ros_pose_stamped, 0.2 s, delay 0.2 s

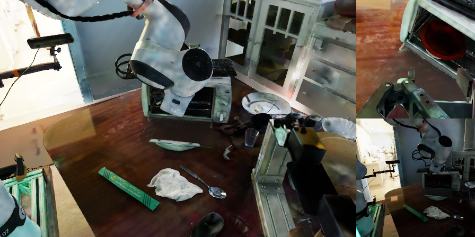R 538 179 235, 13 74 -66, 98 0 19, 62. Camera 256 -481 678, 34 72 -60, 91 -42 0
pose: {position: {x: 0.5379, y: 0.1791, z: 0.2350}, orientation: {x: -0.617, y: -0.671, z: -0.346, w: 0.222}}
gripper: {position: 0.0619}

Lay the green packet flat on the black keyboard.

pose: {position: {x: 0.4258, y: 0.1059, z: 0.1741}, orientation: {x: -0.576, y: -0.781, z: -0.192, w: 0.146}}
gripper: {position: 0.0618}
